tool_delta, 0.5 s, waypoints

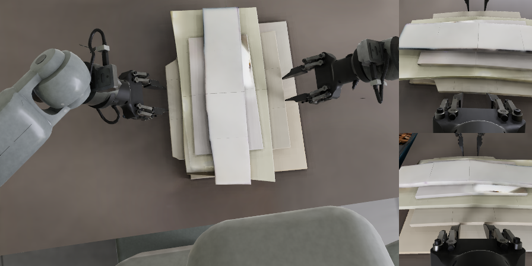R 184 1185 281, -69 72 -8, -12 0 99, 47. L -75 1185 258, 58 81 8, 13 1 -99, 46. Camera 1250, 0 99 16, 100 0 0

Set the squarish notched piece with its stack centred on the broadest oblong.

R455506502500501499499 L516503552499503500499
